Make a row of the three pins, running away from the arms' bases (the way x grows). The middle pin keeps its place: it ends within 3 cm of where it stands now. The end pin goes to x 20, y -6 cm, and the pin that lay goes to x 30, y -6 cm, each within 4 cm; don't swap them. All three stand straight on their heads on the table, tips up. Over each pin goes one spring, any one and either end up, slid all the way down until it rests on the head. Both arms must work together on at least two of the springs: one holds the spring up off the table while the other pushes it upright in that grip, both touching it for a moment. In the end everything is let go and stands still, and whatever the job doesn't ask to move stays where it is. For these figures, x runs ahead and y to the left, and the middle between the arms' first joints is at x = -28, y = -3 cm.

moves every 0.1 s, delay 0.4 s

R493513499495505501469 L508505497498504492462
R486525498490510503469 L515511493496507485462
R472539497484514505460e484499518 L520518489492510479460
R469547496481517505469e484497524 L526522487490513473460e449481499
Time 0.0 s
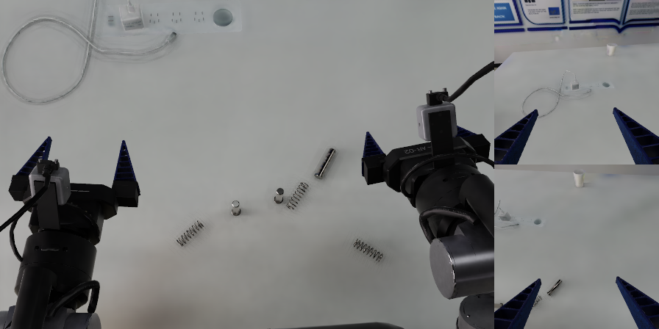C573 R556725332482559579598500521103e572721229 L444722325505524597600500495104e440718193

R479529498488508501477e494497516 L514514492494507484460e465486500
R491509499496501500491e506498508 L501509497497501497460e490495499
R488523498492510501500 L514511493494507487474
R487523498492510501500e494497513 L514510493494507487491e478489505
R488510498496501501500e508497510 L501507498497502498500e494497502
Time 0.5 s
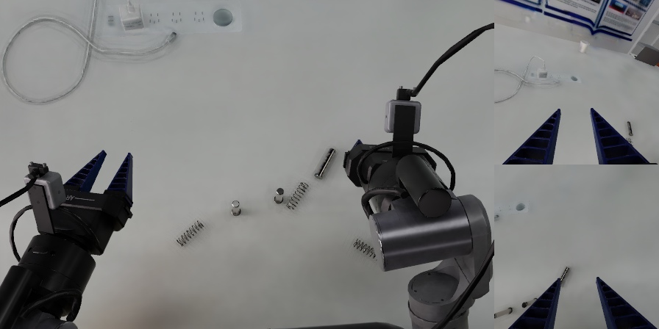C573 R548741330496574567600508498047e566720235 L454728321529526592592465481034e427714192

R489523498491509500500 L514509494494506487500
R487523498491510501500e492495516 L514508495494506487500e477488510
R489510498496502500500e506496511 L502509499497502497500e491495505
R491521498493509499500 L513508495493506490500
R487521498493509500500 L514509494492506488500
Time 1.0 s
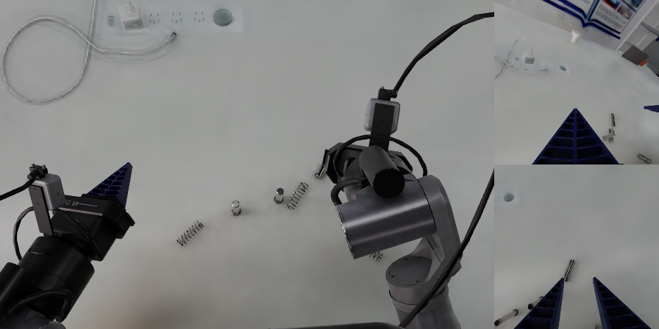C573 R543749330503581558598508484041e565719240 L459732319541527587583449477000e419710193

R491509498496502500500e505496511 L504506498496502496500e492495507
R489521498492510500500e498491520 L512510494492506490500
R490521498493509499500 L514509494492507488500
R485522496493508499500 L518516492487509485500
R493513499496506499500e499493514 L514511494490506489500e506507511
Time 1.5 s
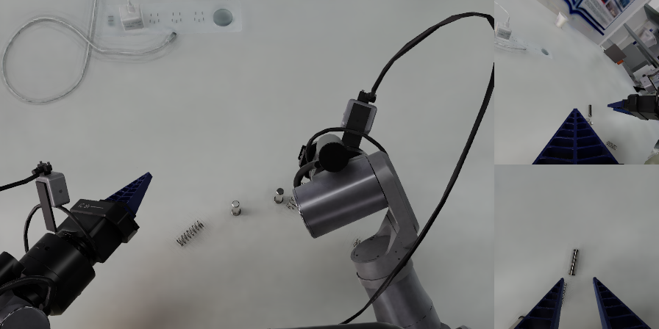C573 R537758328509587548595507470041e560717246 L465736316553527580570433476000e411706198

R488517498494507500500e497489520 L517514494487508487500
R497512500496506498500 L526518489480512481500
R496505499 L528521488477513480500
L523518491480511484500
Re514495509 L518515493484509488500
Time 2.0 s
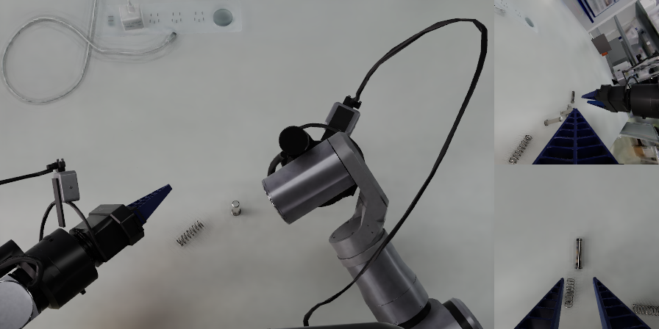C573 R532767327516592536589502455041e558713254 L473741312569526567550415482000e411707204

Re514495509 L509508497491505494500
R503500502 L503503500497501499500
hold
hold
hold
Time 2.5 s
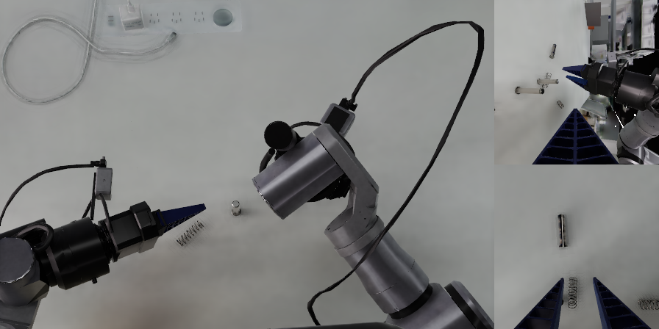C573 R531769327518592534588500452041e559711258 L485750307588521544520402506000e416711218

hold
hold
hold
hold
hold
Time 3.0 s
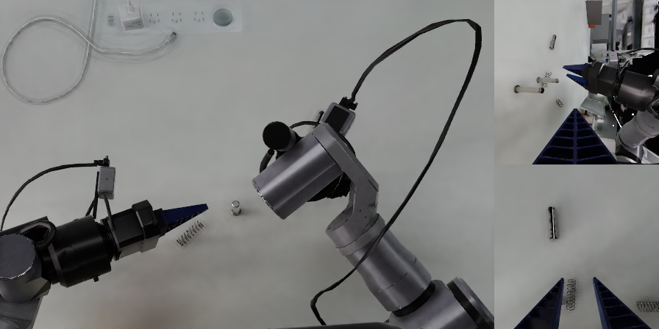C573 R531770327518593533588500452041e560710259 L486750307587521544520402506000e416711219

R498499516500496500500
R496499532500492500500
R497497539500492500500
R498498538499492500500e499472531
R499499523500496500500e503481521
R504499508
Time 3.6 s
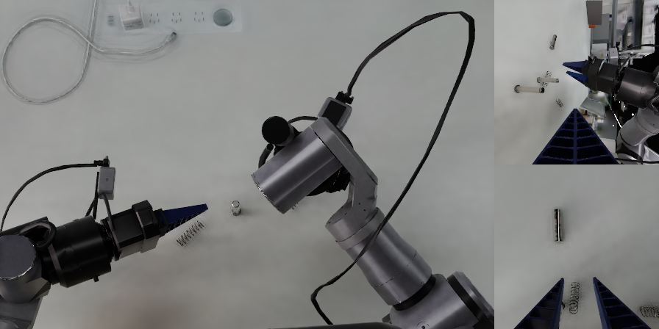C573 R529770331516593534590500457041e559708261 L486750307587521544520402506000e416711219

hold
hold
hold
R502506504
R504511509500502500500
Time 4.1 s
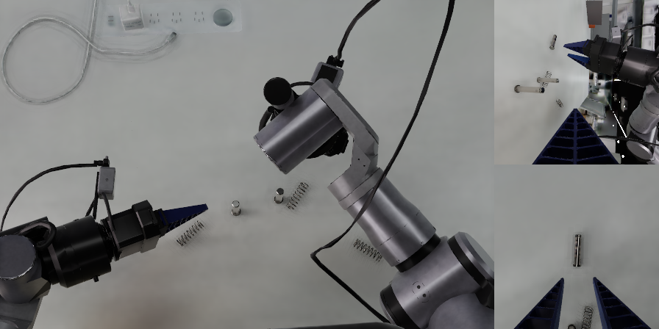C573 R528769343513593535593500464041e558700271 L486750307587521544520402506000e416711219

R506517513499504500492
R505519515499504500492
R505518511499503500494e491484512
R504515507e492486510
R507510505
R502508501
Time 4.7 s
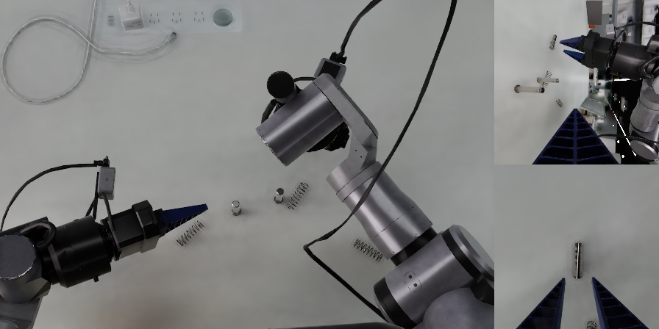C573 R530774348514592535592500461036e556697273 L486750307587521544520402506000e416711219

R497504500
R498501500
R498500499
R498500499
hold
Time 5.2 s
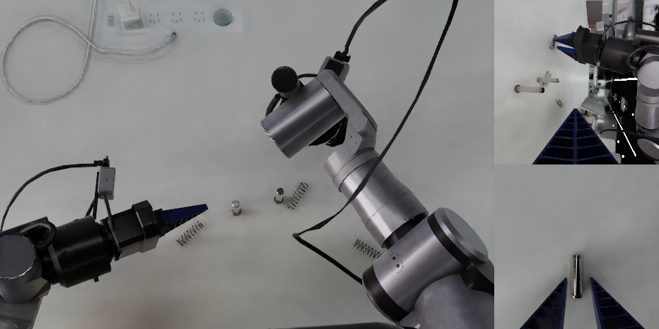C573 R531780351515593534591500459033e552692276 L486750307587521544520402506000e416711219

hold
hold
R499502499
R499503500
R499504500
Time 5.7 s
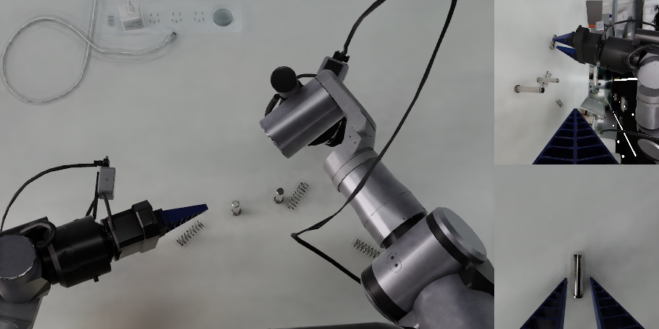C573 R531780351515593534591500459033e551692276 L486750307587521544520402506000e416711219

R499503500
R499504500
R500504501
R500504501
R499503500
R500500500
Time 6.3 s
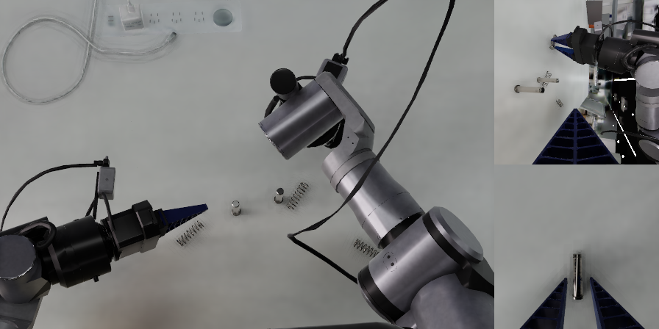C573 R531782351515593534591500459033e550692276 L486750307587521544520402506000e416711219

hold
hold
hold
hold
hold
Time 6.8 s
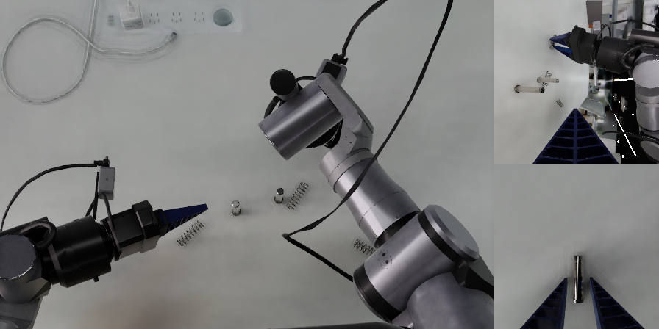C573 R531783351515593534592500460032e549691276 L486750307587521544520402506000e416711219

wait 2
R500500500500500500468
R500500500500500500468
R500500500500500500482
R500500500500500500490
R500500500500500500490
R500500500500500500490
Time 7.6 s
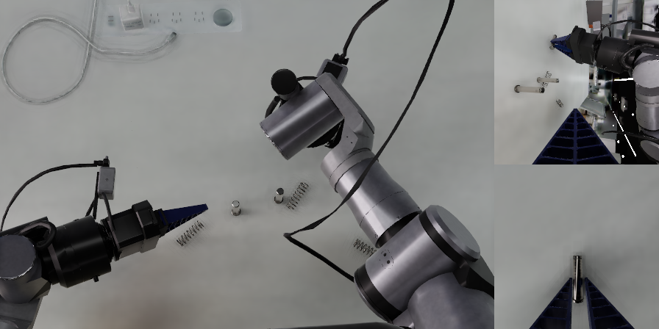C573 R531783351515593534591500460011e549691276 L486750307587521544520402506000e416711219

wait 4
R499492500500500500508 L500500500500500500508
R499485500
R492476497502493501500
R487471492504487502500
R476470484507478503500 L503504512
R468469478508471503500e543516484 L506508523
R463470472511466503500e542512484 L512510536
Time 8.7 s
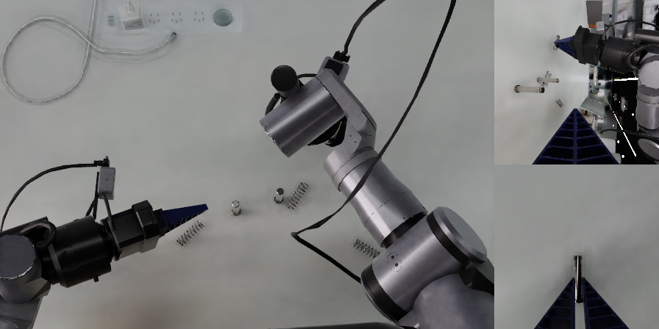C573 R531779350515593534592500461011e553693276 L486750307587521544520402506000e416711219

R463470472514464501500 L514512542
R460472469514465501500 L517509539
R462471470515467501500 L517508533
R469477475514474501500 L516504522
R475482480512479500500 L514501515
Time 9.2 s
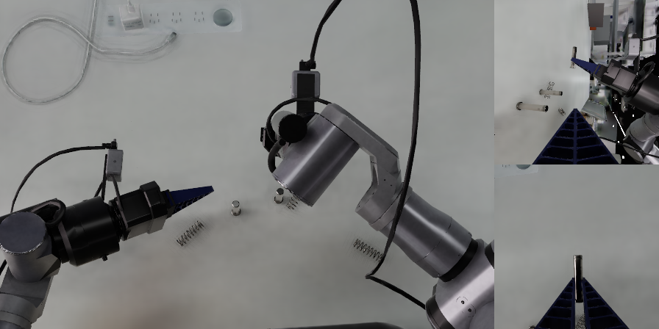C573 R519764340491587548600506507011e573702269 L488754318587521544521402507000e421712229

R486490489506489500500 L508500507
R496497496502497500500 L504499503
hold
hold
hold
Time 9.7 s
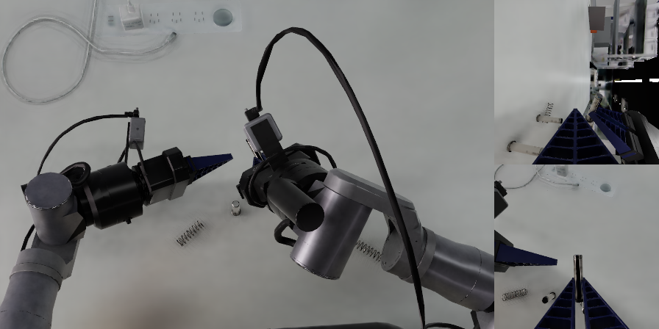C573 R504752328465575556585500553011e585703263 L495756330587521544520402507000e431710244

hold
L509500503
L517500506
L521497507
L520497508
L513493503
L506489499
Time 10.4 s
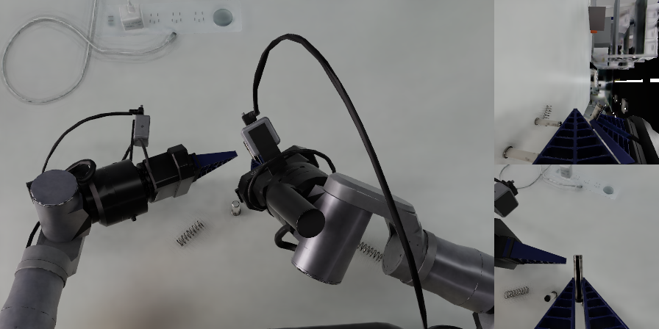C573 R503752327464574557584499554011e585703263 L498757332587521544521402507000e432710246

L502489497
L503487497
L505486495
R499501499499500500508 L506486493
L507487491
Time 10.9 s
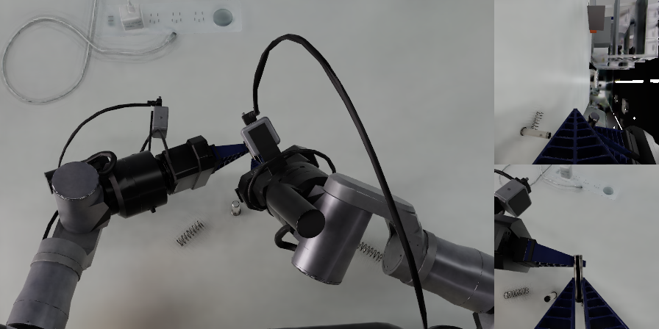C573 R503752327464574557584499554012e585703263 L504754334587522544521403507000e434710246

L508489490
R499500500500500501508 L507493491
L507495491
L505498493
L501501496
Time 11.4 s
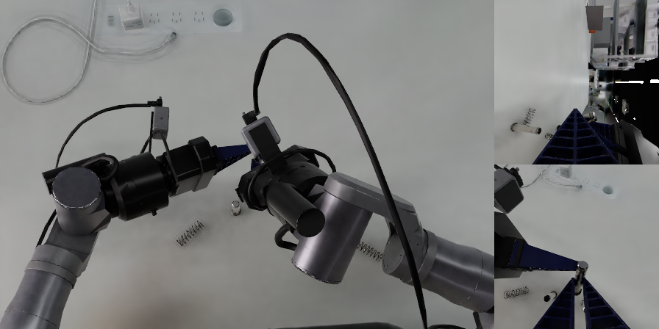C573 R504752327465574557584499554013e585703263 L505749332587522545521403507000e430711243

L498499501
L496497505
L493494511
L491492514
L494495509
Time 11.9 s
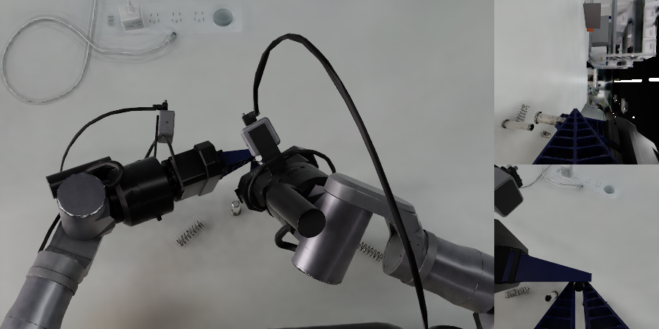C573 R503752327464574556584500554012e585703263 L507747329587521544521402506000e429711241

L498498503
hold
hold
R500500500500500500490 L492500497500500499490
L485500494
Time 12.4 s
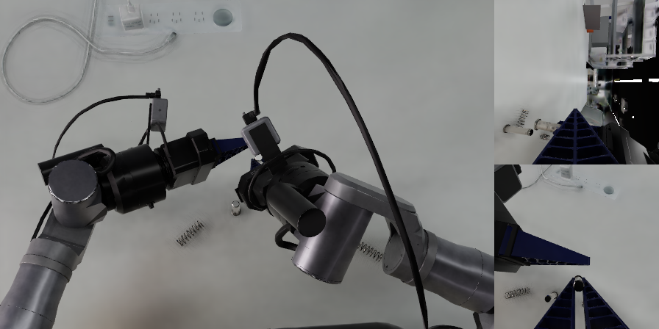C573 R503752327464574557584500554012e585703263 L505745333587521544521402506000e429710244

L479503490503500504500
L478503487505501507500
R501507513499501499490 L481507484510502514514
R502514525498502499490 L485511482515502519507
R503521540496503498490 L491511478518504524517
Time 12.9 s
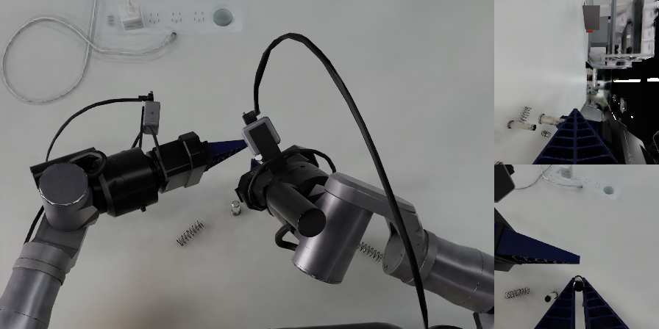C573 R503752327464574557584500554012e585703263 L501745332587521544521402506000e427709242

R504526548495504498490 L492513477520506528512
R506528553496505497490 L495511476520509529526
R507530552496505497490 L495513476519510529518e482489490
R506526542496504498490 L496512476517512529514e491495491
R506522532497503498490 L495513476515513529506
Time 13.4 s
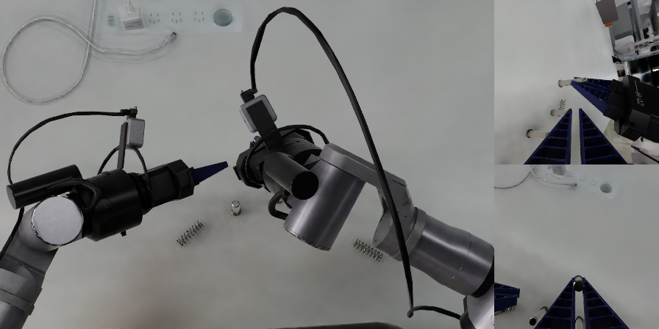C573 R503758339466577554585501552011e579701267 L492751324578540548554417483016e415707232

R504517517498502499490 L495511478514514528500
R503513507 L495512478512514527500
R502510502 L496510482509511523500
R500508500 L498508486507509518500
R500504500 L501503493504506509500
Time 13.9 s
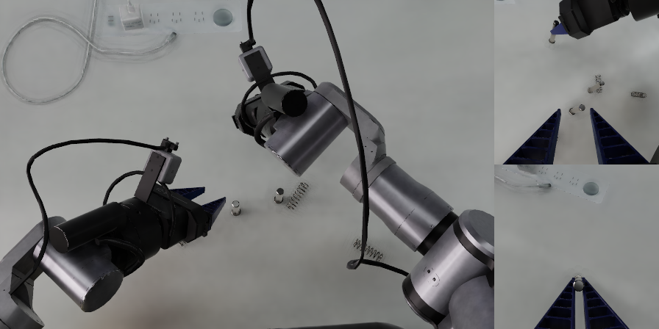C573 R504771360472581552588501547011e562695276 L488758313558564551580468450042e407702228

L502500497
hold
hold
hold
R500502499
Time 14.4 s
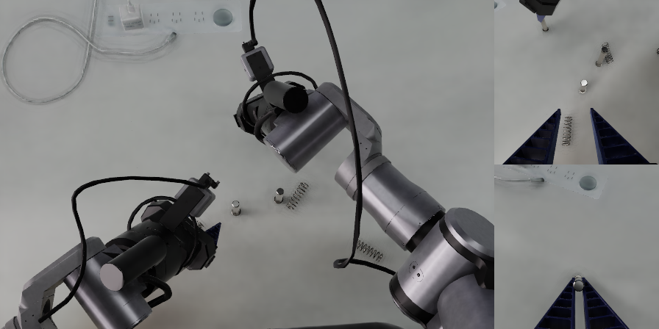C573 R504775361472581552589501547011e558694276 L486762307543574551576500435042e408703228

R500504499
R501505499
R501505499
R500505499
R500500500
R500500500
hold
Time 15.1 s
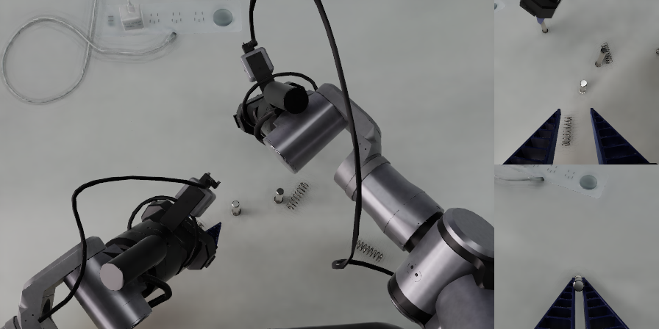C573 R504775361472581552588501547011e558694276 L486762306543574551576500435042e408703228

hold
hold
hold
R500500500501500500522 L506502502
R500500500501500500522 L512504503
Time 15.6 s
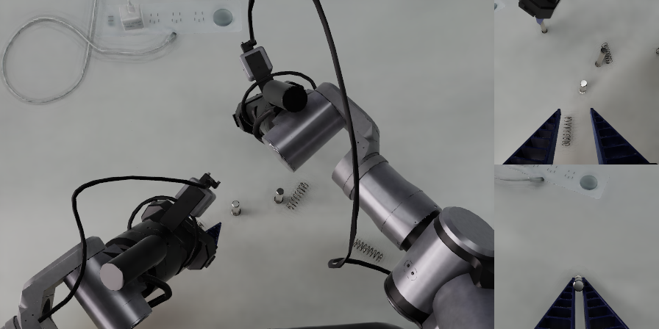C573 R504776361472581552588501547011e557693276 L486762306543574551576500435042e409703229

R501500500500500500517 L516506504
R502501500 L515506505
R503493498 L509504503
R503486496 L502502501
R504480490500497502500
R506478485499495504500e538499498
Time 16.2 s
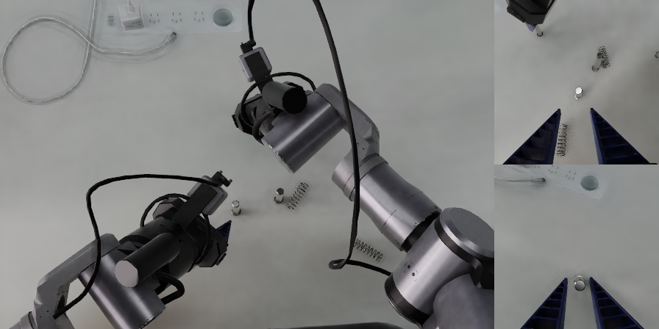C573 R504776361472581552588501547032e558694276 L491764308543574551576501435042e412705230

R513482478495492509500e547498495
R516486471491488513500
R526493465486494514500
R529496462483499514500
R527500464481510508505
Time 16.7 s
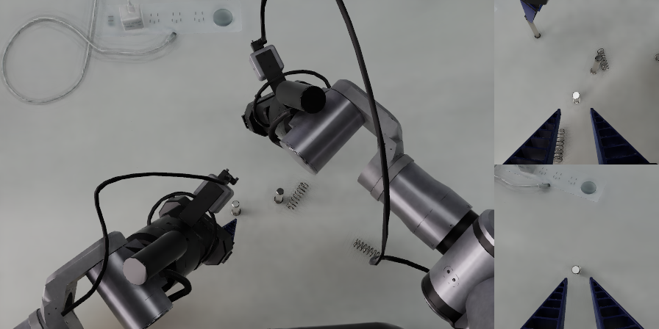C573 R507767357466581548586506551032e570694275 L492764308543574551576501435042e414706231

R526501469481521502505
R517499473484527498500
R517500477485530495500
R511499479487531494500e499508493
R512500481487532493500e493510495
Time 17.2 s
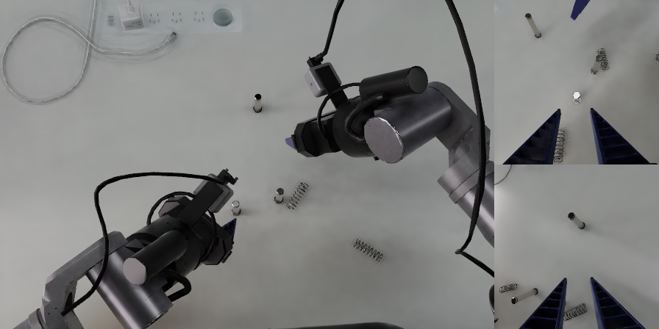C573 R520765339451583526583537541035e589694270 L492764309543574551576501435042e414706231

R507498483487532495500
R509498486488533495500
R508498487488533495500
R507498487488533495500
R507499488489532495500
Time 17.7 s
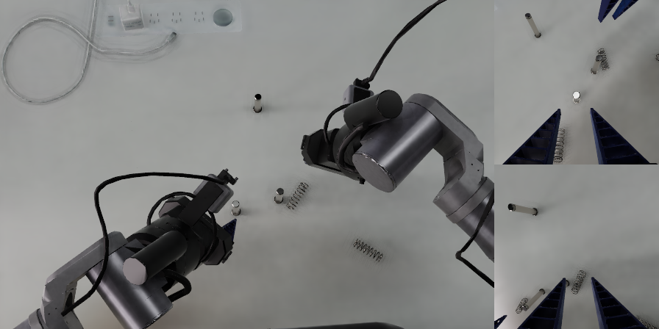C573 R531766328478595523591528470036e590696268 L492764309543574551576500435042e414706231

R508500488489531495500
R507500490491526496500
R505499493493521497500
R502499496496511498500
Re501496503
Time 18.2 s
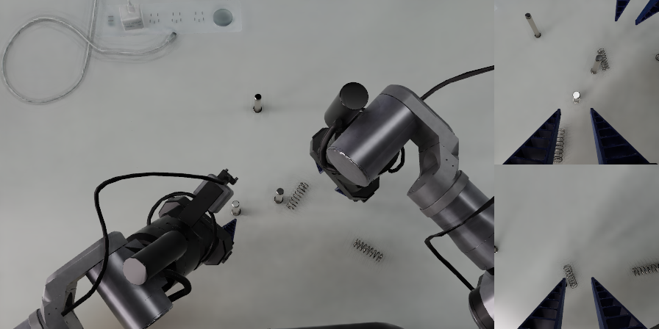C573 R535765321498599511562510422036e584697270 L492764308543574551576500435042e414706231

Re503496502
hold
hold
hold
L503508503500500500493
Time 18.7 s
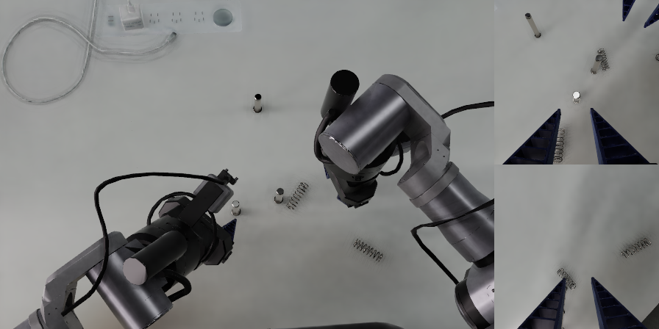C573 R537765319503600502542501409036e580697271 L492764308543574551576500435042e414707231

L505517505500500500493
L508522509500500500494
L510522512
L509517511
L506512509
L503505506
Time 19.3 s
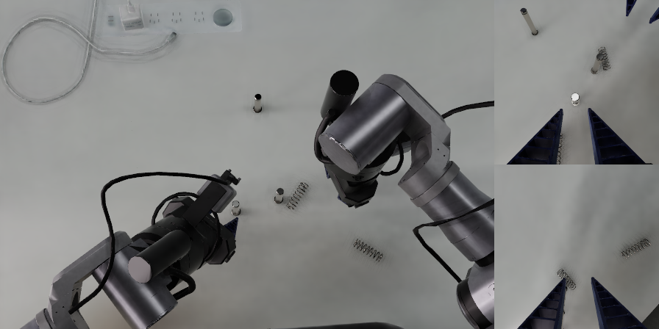C573 R537765319504600502542501409036e580697272 L494769310544574551576500435035e416708231

L501500503
L500498501500500500466
L500498501500500500466
L501498501500500500481
L501498502501500500490
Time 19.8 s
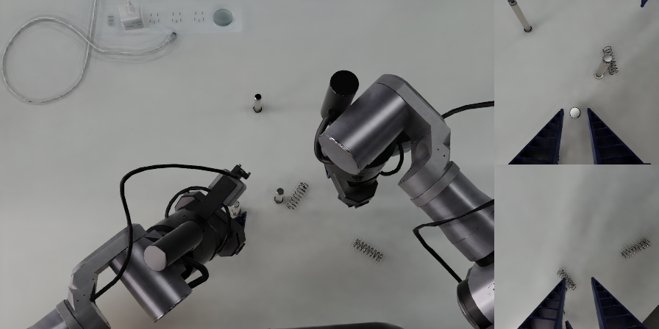C573 R537765319504600502542501409036e580697272 L497776313543574551576500435034e421710234

L501498502501500500490
L500499501500500500490
hold
hold
hold
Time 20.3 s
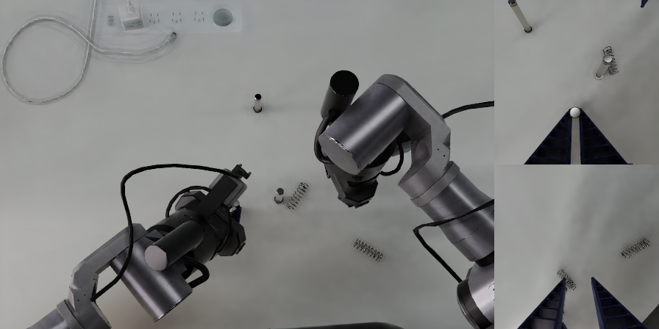C573 R537765319504600502542501409036e581697272 L497775314543574551576500435012e421710234

hold
L502495505
L504491509
L512489522
L516491532
L520493542
L521498545
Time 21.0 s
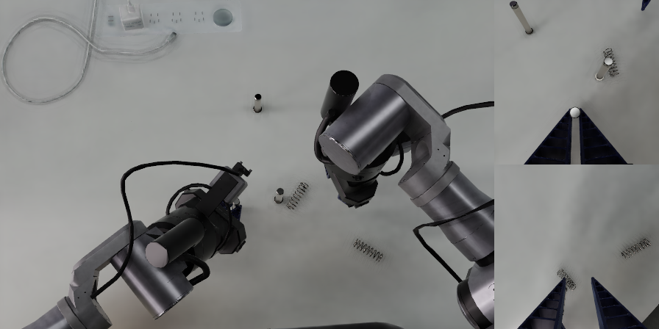C573 R537765319504600502542501409036e581697272 L497774315543575551576500435012e422710236

L517502537
L511505527
L505509513
L503509505
L501509500
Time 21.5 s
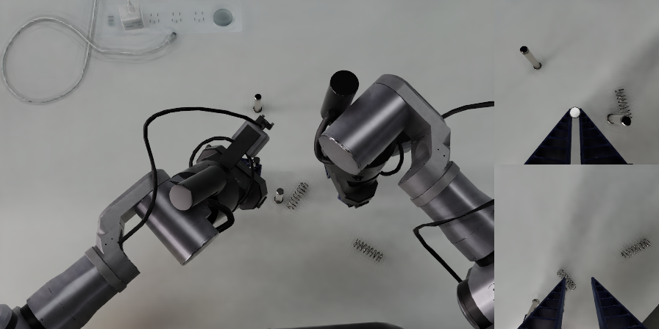C573 R537765319504600502542501409036e581697272 L506771333544574551576500435012e432707250

L501506500
L501504499
L501502499
hold
hold
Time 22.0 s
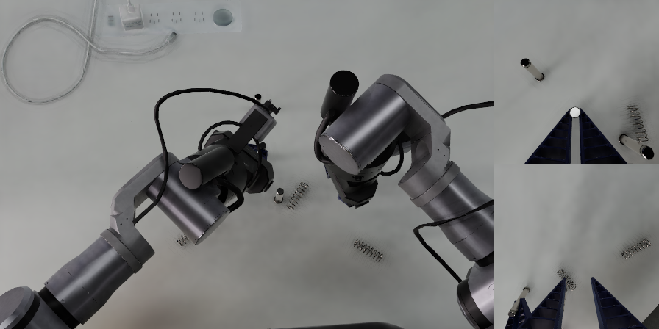C573 R537765319504600502542501409036e581697272 L508774339543574551577500436012e438706254

hold
L501501499500501500522
L501500499500501500522
L500500500500500500516
hold
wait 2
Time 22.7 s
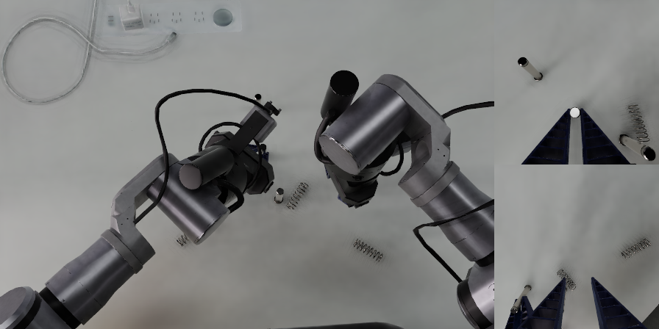C573 R537765319504600502542501409036e581697272 L508775338543574551576500435023e438706254

hold
L497493498
L495486495
R485504501 L493479492499499497500
R470508501e481495510 L491476489498497494500
R462510500e475495511 L487478485495493487500
R466510501 L486481481492491480500
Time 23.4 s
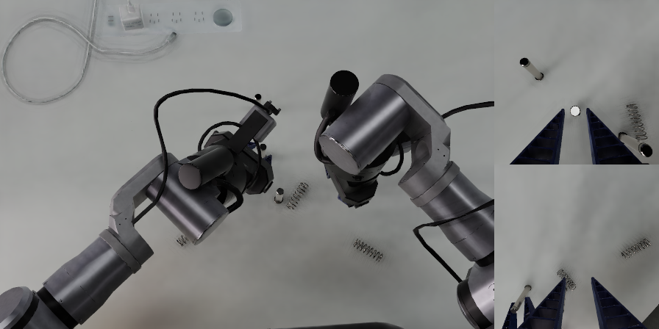C573 R537765319504600502542501409036e580696272 L507773338543575551576500435032e436706253

R479506500 L481485478489488474486
R494502500 L480486477487486470486
L478489476484486470482
Re503494504 L478489477483488470489
Re503493505 L478490477481490470488
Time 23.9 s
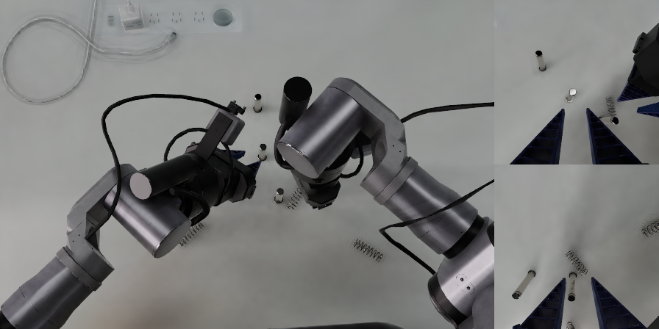C573 R522769319503600502542501409036e571695275 L502761329558565550579470447026e423707243

L476492477480491471494e498509467
L476492478479493473500e505511471
L478491479479494473500
L481493484483495478500
L485496486486497483500
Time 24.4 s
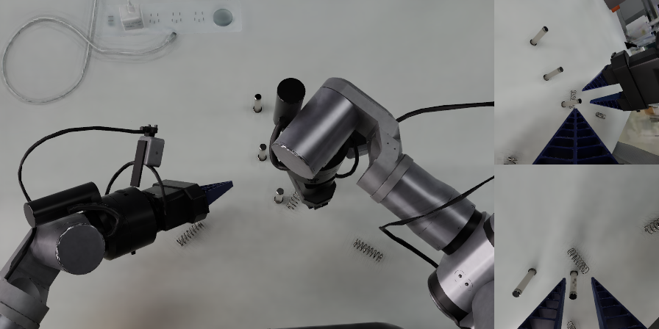C573 R522769319504600503542501409036e570694276 L494755317578542547557422476000e414708228

L492498493493499491500
Re503495503 L496502499498499498500
Re502495503
hold
hold
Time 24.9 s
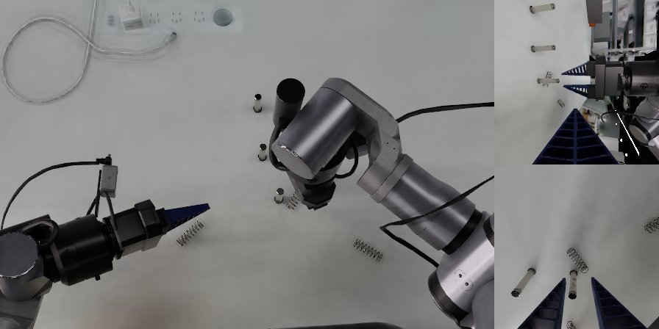C573 R522769319504600502542501409036e571694276 L486750307588521543520402506000e416711219

hold
hold
R499508499499500501500
R499516499499501501500
R499522497
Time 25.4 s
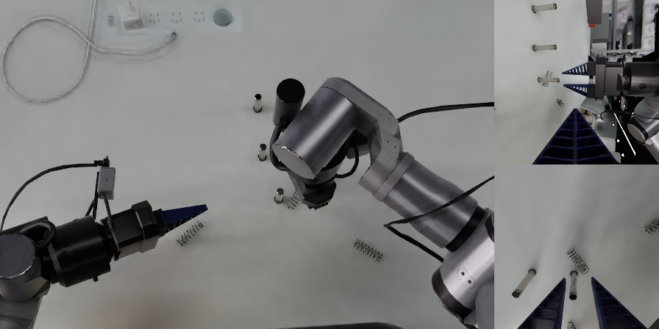C573 R522769319504600503542501409036e571693277 L485750307588521543520402506000e417711219

R499525498499501500500
R500522498
R500518498
R500513499
R500510499
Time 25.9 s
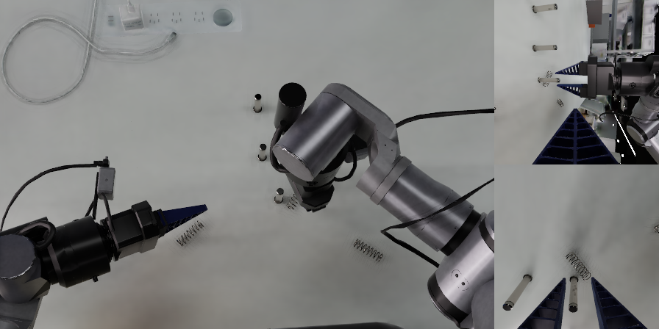C573 R522776319502600502541500409036e570694276 L485750307588521543520402506000e417711219

R500506499
R499503499
R499501499500500500494
R499500499500500500494
R499500499500500500487
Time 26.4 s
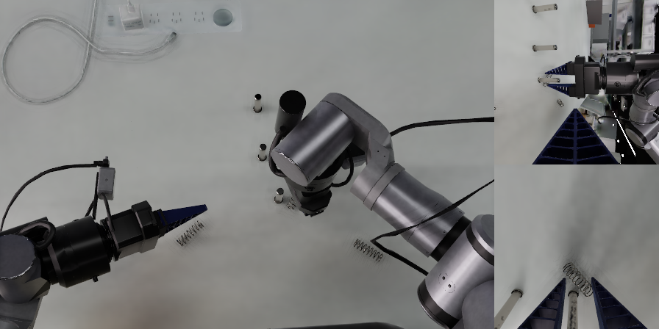C573 R522783319503600501540500408036e567696275 L485750307588521543520402506000e417711219

R499500499500500500487
R499500499500500500487
R500500500500500500488
R500500500500500500490
R500500500500500500494
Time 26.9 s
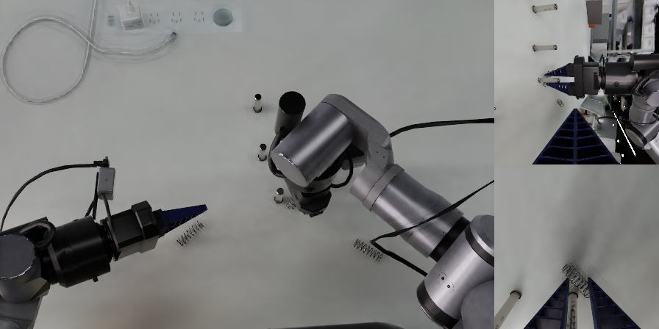C573 R522783319503600501540500408024e567696274 L485750307588521543520402506000e417711219

R500500500500500500494
R500500500500500500494
R500500500500500500504
hold
hold
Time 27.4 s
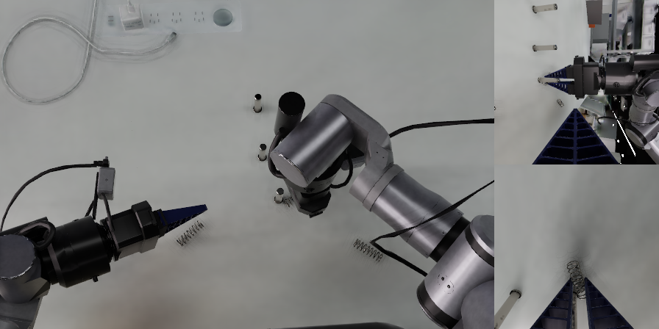C573 R522783319503600501540500408018e567696275 L485750307588521543520402506000e417711219

R500493500500500500507 L500500500500500500507
R500485500
R500478503503494501500
R499474505505489502500
R498477506508480503500
R497479508511473504500
R497482508513469503500
R497483508514467502500
